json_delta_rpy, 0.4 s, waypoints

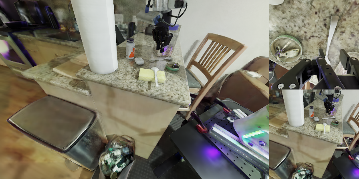R 498 187 72, 1 -22 -98, 100 -6 2, 32. Camera 97 570 238, 64 -38 -66, -47 -88 6

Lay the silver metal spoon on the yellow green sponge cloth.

{"arm": {"position": {"x": 7.8, "y": -2.0, "z": -59.0}, "rotation": {"roll": 0.3, "pitch": 1.6, "yaw": -3.6}, "grip": 0.37}}
